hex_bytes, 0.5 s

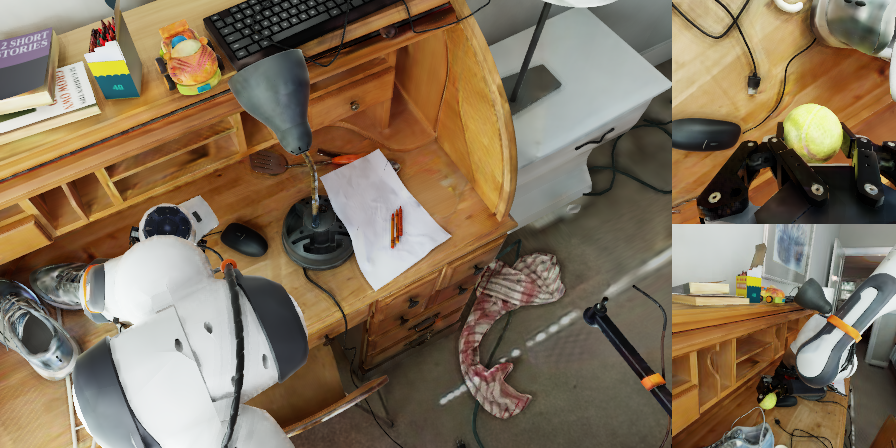R -338 1068 547, -26 89 38, -95 -30 5, 61. Camera 1311, 0 87 49, 100 0 0

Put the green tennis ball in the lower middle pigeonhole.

6B275768E80B4375ADC42
